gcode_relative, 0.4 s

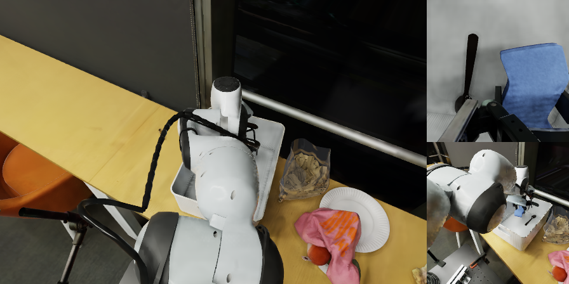R 761 196 85, 7 2 -100, -22 97 0, 63. Camera 231 -3 918, 53 24 -81, 41 -91 -1

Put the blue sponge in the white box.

G91 G1 X1.4 Y0.3 Z-24.9 A-0.2 B0.1 C0.1 S22.4
